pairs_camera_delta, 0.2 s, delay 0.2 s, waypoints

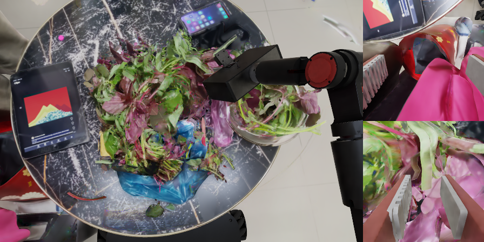R 78 -116 601, -41 -16 90, 77 -58 26, 25. L -420 106 450, -7 -4 100, 7 100 5, 70. Camera 648, 5 -27 -96

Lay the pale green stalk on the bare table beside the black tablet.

R: position x=-7 y=-4 z=+14 rotation rx=-0.1 ry=-0.1 rz=-0.1 grip=-1 | L: position x=+2 y=+0 z=+1 rotation rx=+0.0 ry=+0.0 rz=+0.1
